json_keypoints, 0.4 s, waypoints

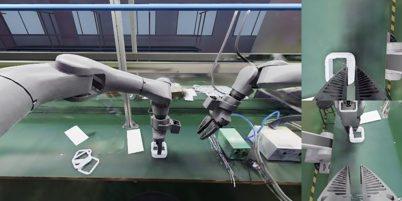R 336 -238 161, 0 41 -91, 100 0 0, 33. L 326 -26 45, -2 0 -100, -100 2 2, 20. Base. Camera -117 24 627, 86 0 -50, 0 -100 0
{"right": {"points": [336.3, -287.3, 270.3, 309.4, -238.5, 160.9, 362.1, -238.4, 160.7]}, "left": {"points": [328.0, -25.1, 165.1, 305.8, -25.2, 45.5, 345.9, -26.0, 44.8]}, "base": [0.0, 0.0, 0.000]}

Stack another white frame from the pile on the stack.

{"right": {"points": [336.3, -287.2, 270.5, 309.1, -238.5, 161.0, 362.1, -238.4, 160.8]}, "left": {"points": [328.6, -26.7, 165.4, 299.2, -26.9, 45.8, 354.6, -28.3, 45.0]}}
